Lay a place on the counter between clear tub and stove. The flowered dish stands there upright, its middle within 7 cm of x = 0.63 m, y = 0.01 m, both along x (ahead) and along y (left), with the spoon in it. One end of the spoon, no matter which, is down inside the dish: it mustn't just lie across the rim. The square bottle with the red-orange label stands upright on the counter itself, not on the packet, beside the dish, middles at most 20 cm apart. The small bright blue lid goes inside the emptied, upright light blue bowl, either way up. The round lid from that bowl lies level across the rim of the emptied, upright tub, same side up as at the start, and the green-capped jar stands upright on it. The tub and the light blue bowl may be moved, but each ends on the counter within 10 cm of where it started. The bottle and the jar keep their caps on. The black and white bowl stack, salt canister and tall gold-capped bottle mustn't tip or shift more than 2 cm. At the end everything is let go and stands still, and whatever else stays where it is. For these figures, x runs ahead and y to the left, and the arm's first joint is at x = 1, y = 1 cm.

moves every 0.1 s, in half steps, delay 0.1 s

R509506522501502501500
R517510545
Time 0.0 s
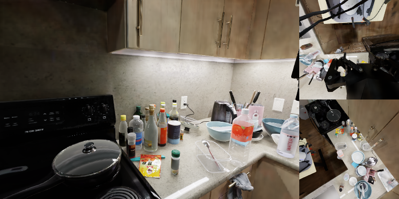C512 R585517317513598514409517462087e648461212

R527516570501506504500
R537520591503506503500
R541520595503506503500
R541520598503506503500
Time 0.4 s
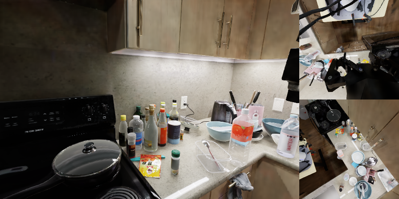C512 R588519325510598514407515465087e647459215

R541520598503506503500
R541518601503506503500
R532510576
R531508578501504499500
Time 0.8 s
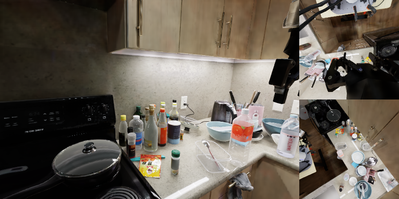C512 R593523337508599514406512469087e643455221

R533506583503504500500
R537508596504504502500
R532504579
R534506581501504499495
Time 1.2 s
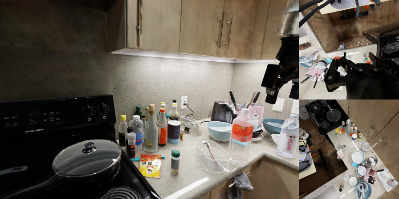C512 R597526348506599515405510472087e640451227

R533506586503504500495
R539508598503504500495
R532506579
R535508582501504499500
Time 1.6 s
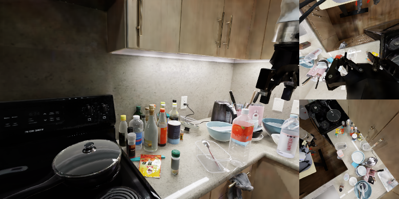C512 R601528358505599516404508475082e637448234

R535508588503504500500
R540510599504504502500
R535506579
R535510582503504500500
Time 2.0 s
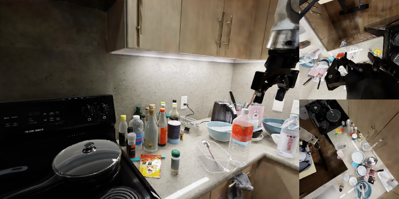C512 R605530368503599517403507478082e635446243

R535510588
R539510598503504500500
R532508579
R533510583501504501500
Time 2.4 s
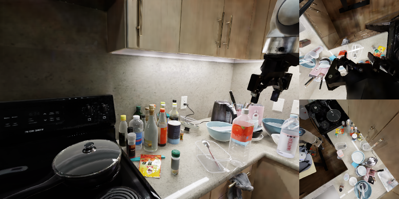C512 R610532379503598517402506481082e632445252

R532510588503504503500
R536510598503504506500
R527508579501504504500
R528510583501504504495
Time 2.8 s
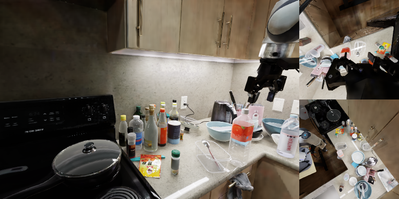C512 R615535389503598518402506483082e631445261

R526512587503504506495
R530512597502504509495
R525510580503504506500
R525510580501504504500
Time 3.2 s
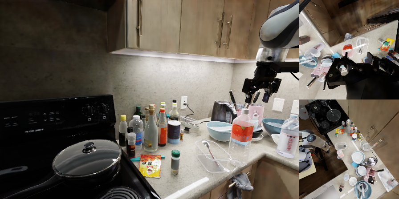C512 R619537400501598519401504486077e629445271

R521508576501504504500
R520506572503502506500
R521504567503502506500
R519504559
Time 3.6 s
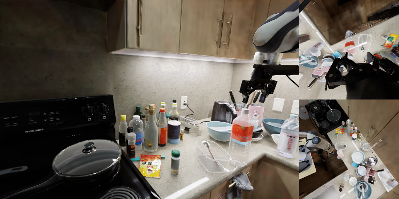C512 R622539408500598519401502489077e627447279

R514500544
R508498539
R507498534
R509498533501500504500
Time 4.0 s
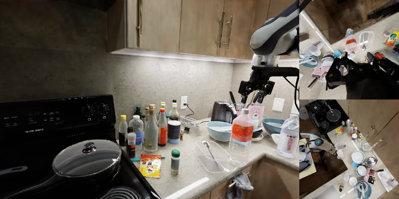C512 R623541413500598519401502490077e627449284

R510498532
R513498532
R512498530501500504500
R509498527
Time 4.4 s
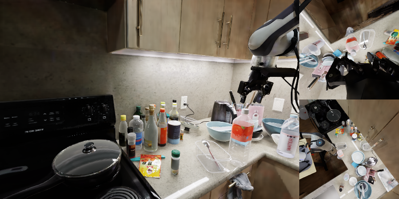C512 R624541416499598520400501491077e626450287

R506496521
R504496516
R502494511
R504494510
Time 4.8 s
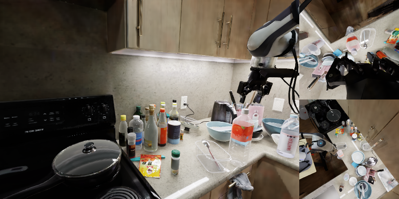C512 R625541418499598520400501491077e626450288

R504494507
R503496506
hold
hold
